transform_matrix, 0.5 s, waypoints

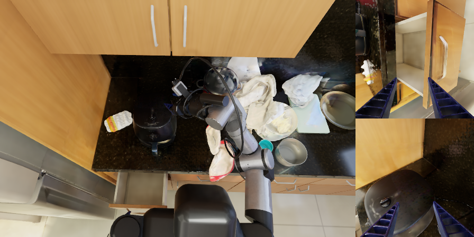R 534 89 345, 49 72 -49, 83 -56 0, 60. L 67 270 25, 74 -25 -62, -65 -3 -76, 55. Camera 57 36 1122, 44 2 -90, 3 -100 -1
right matrix: 0.279 0.825 0.491 0.534 0.405 -0.565 0.719 0.089 0.870 -0.002 -0.492 0.345; gripper: 0.060
left matrix: -0.170 -0.651 0.740 0.067 -0.968 -0.031 -0.249 0.270 0.185 -0.759 -0.624 0.025; gripper: 0.055

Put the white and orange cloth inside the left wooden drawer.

right matrix: 0.278 0.826 0.491 0.534 0.405 -0.564 0.719 0.089 0.871 -0.001 -0.491 0.345
left matrix: 0.198 -0.620 0.759 0.201 -0.869 -0.470 -0.157 0.364 0.454 -0.628 -0.632 0.021
